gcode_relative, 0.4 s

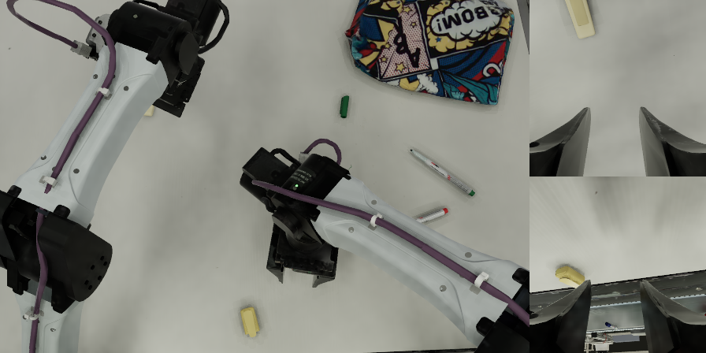R 177 -51 64, -18 -1 -98, -21 -98 5, 44. L 479 136 104, 33 36 -87, 89 -42 16, 43. Camera 143 0 758, 27 -1 -96, -4 -100 -1

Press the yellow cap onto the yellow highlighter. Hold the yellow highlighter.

T1 G91 G1 X-35.8 Y57.0 Z-20.3 A0.7 B2.2 C15.4 S44.8
T2 G91 G1 X18.6 Y40.1 Z-17.4 A8.6 B-4.1 C9.0 S43.8
